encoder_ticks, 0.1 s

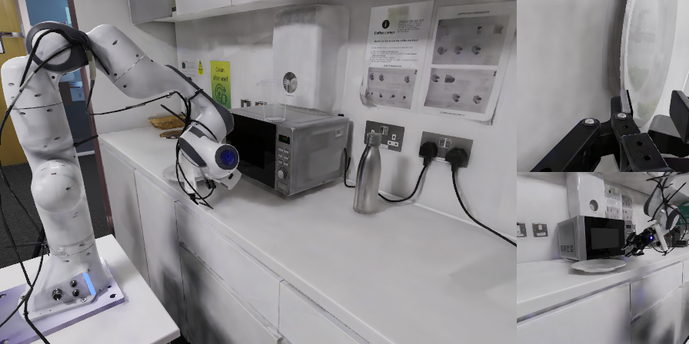R joints -8 -3 -10 -145 72 110 -49, 464 70 61, 26 85 -45, 14 43 89, 36. Camera -81 -937 483, 58 74 -35, 78 -62 0
1959,2011,1934,398,2872,3299,1493,36

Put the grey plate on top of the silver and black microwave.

1953,2023,1928,382,2860,3280,1451,36
